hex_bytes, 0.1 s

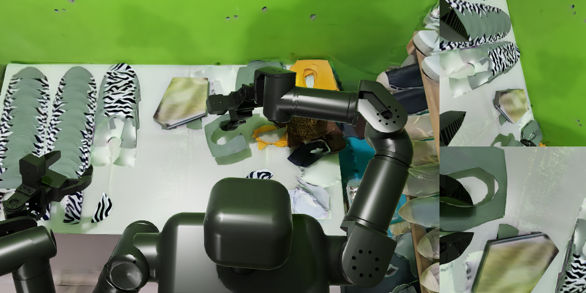R 9 1115 467, -39 92 1, -25 -12 96, 41. L -394 973 294, 31 57 76, 92 2 -39, 94. Camera 1207, 0 95 32, 100 0 0

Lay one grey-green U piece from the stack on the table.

8247ED841859816729BA9800800800800800800000
